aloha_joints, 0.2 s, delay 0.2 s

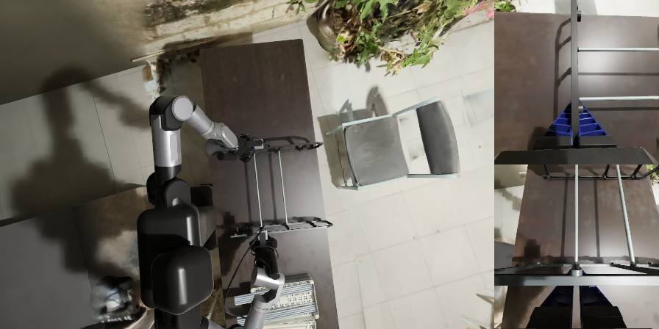R joints -53 -52 54 -112 -77 63 -117, 318 -28 126, -1 55 -84, 100 1 0, 11. L joints -58 107 -93 -132 30 30 8, 314 368 127, 50 -4 -87, 0 -100 5, 9. Camera 277 219 1428, 0 6 -100, 100 -10 -1
[-1.006, 1.873, -1.618, -2.296, 0.529, 0.521, 0.133, 0.09, -0.930, -0.914, 0.949, -1.962, -1.339, 1.100, -2.048, 0.11]

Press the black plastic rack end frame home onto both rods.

[-1.008, 1.867, -1.615, -2.300, 0.528, 0.530, 0.127, 0.00, -0.940, -0.900, 0.952, -1.959, -1.332, 1.106, -2.036, 0.00]
